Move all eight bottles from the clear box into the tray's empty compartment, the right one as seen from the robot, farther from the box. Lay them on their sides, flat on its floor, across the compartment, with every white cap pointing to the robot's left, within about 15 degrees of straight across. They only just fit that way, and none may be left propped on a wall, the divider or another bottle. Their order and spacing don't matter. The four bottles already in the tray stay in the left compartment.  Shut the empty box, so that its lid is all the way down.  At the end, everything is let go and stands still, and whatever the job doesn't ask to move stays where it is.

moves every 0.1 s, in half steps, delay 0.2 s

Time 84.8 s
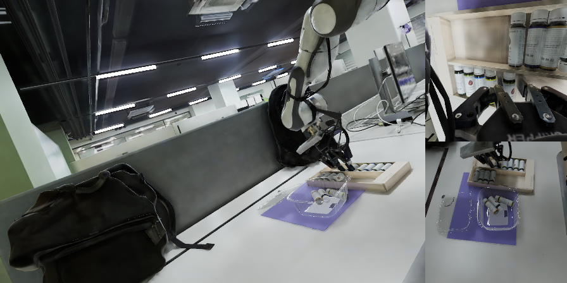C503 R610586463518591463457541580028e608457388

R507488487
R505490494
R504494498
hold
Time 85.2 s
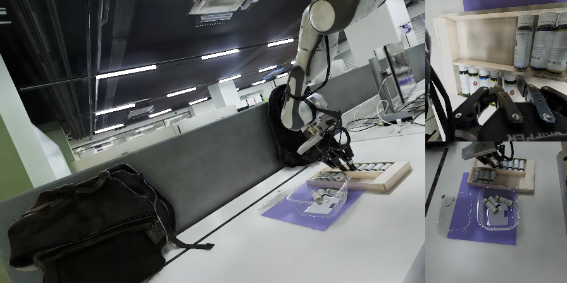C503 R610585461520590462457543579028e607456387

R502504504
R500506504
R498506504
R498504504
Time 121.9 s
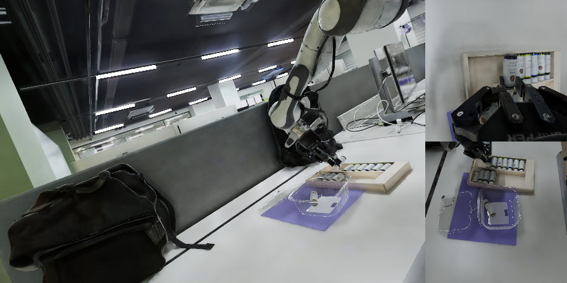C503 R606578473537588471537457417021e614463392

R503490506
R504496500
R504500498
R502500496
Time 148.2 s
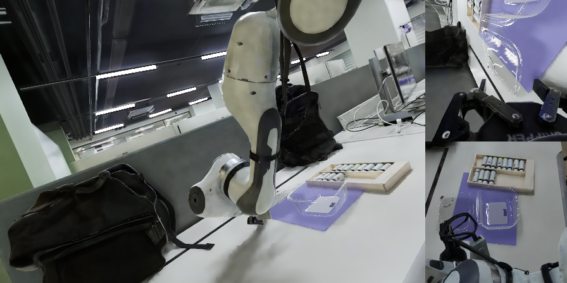C503 R521577448552547571473588462082e559467346

hold
hold
hold
hold
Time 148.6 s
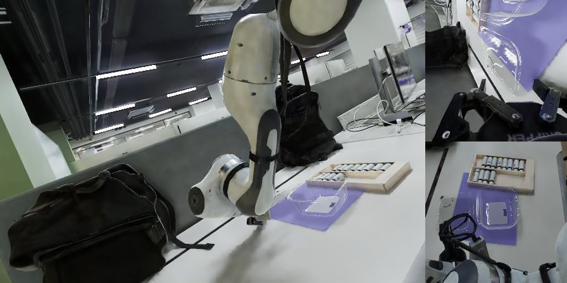C503 R521578448552547571472588462082e559467347

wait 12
R511498507
R520500518500496502500
R529500529
R534504538
R524502543508498499500
R510500545517498494500
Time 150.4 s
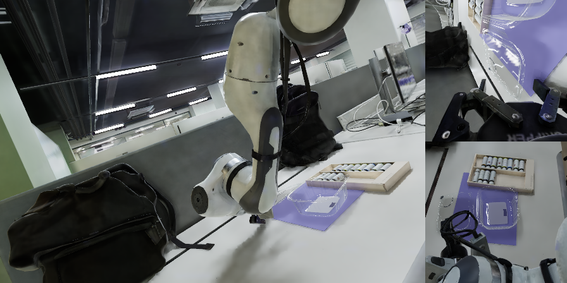C503 R524577449553546571474589462082e559466347

R493488533530498485500
R482480522543498476500
R471470511555498473500
R463466504561496474500
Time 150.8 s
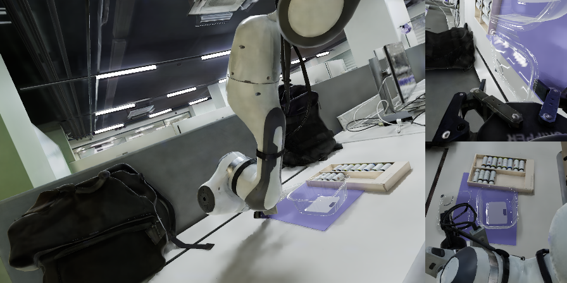C503 R528574454556537574479593470082e559469347

R460462502562496480500
R459458506564496484500
R465452507559500496500
R469448507554502503500
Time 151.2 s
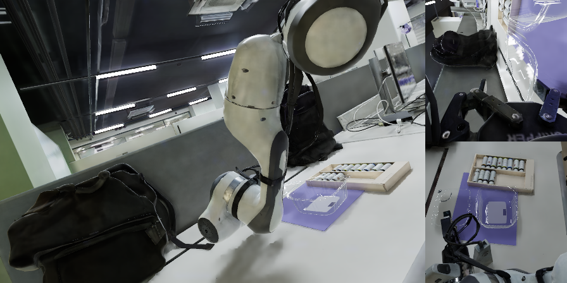C503 R527569453559512580489599493082e555479342

R478438498547504513500
R485430490544506521500
R502422476542508526500
R518418464541510528500
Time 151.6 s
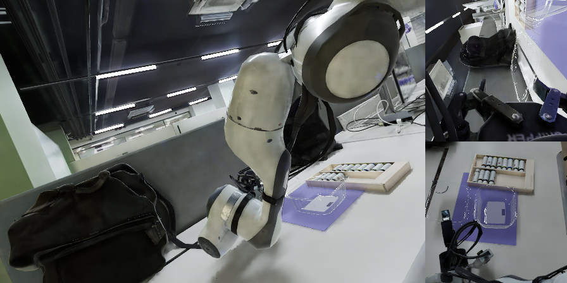C503 R526559453562493578488598518082e554487339

R529420451537512530500
R538424442533512531500
R545440434522514536500
R551452429512514541500
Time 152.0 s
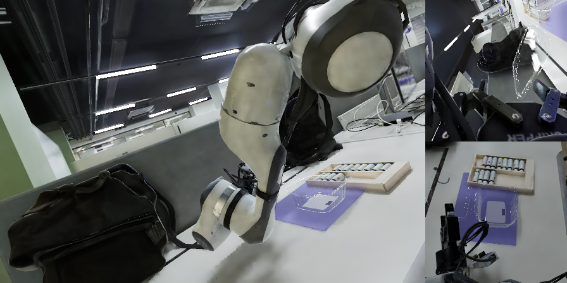C503 R528547449567485573478589539082e553483336

R562466422497516548500
R573474417486516555500
R579490413472512557500
R583500410460506558500
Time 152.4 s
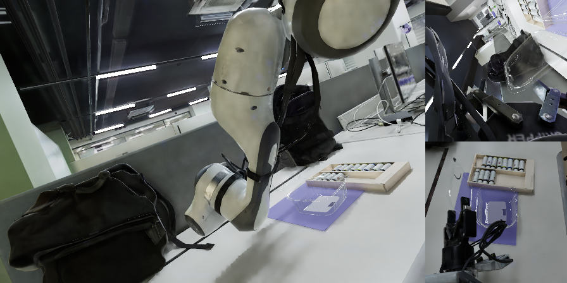C503 R535540440575492566466581548082e554470332

R591518415444500555500
R597532417430496553500
R598548423423490549500
R595556431415484544500
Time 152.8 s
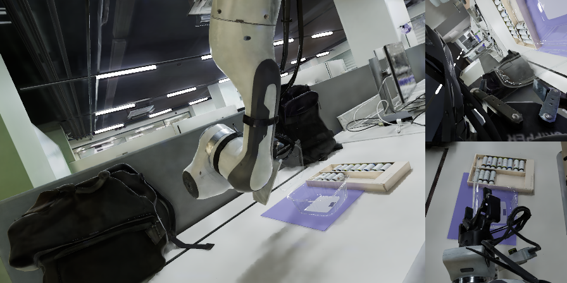C503 R546539430575521562449578536082e563445329

R584564446414476536500
R571568457417468530500
R553570469423464524500
R540570480429460523500
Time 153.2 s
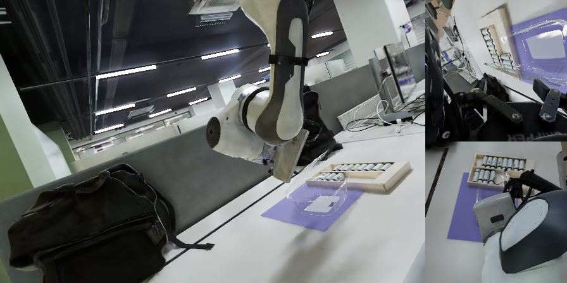C503 R560548423564556552434575501082e580425333

R522574496440462518500
R509578511448464515500
R498572518460470514500
R494566521469474513500
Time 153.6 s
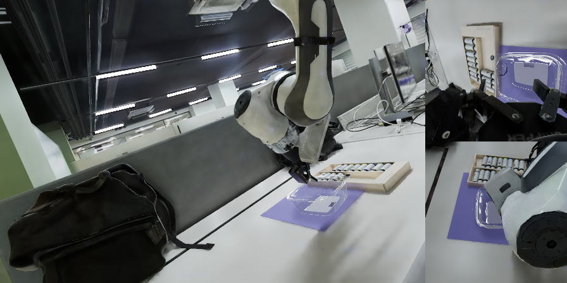C503 R568559419549577540431563463082e591418338

R490554523479484512500
R490546523485490509500
R488538523491496507500
R485534525493498507500
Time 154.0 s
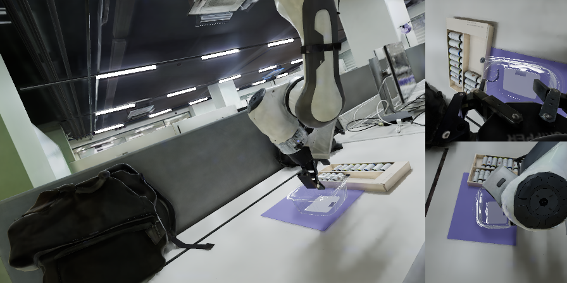C503 R570567420541586532434552445082e592420343

R485516529499500506500
R487500533504500502500
R489498531
R489498529
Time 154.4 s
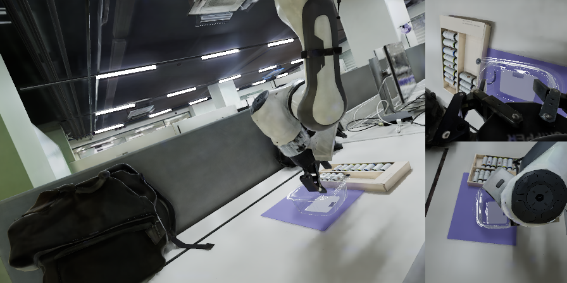C503 R569569420540587531434550444082e591421345

R489498529
R489498529
R489498529
R491500529
R493502525
R496504520
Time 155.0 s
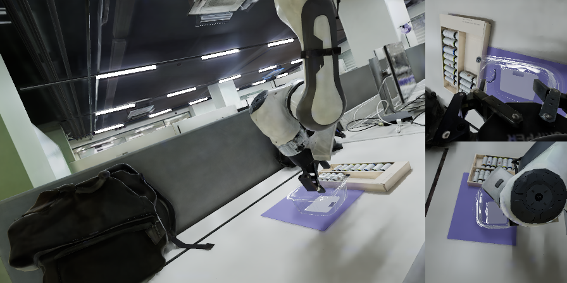C503 R569569420539587531434550444082e591421345

R497506512
R497506506
R498506500
hold
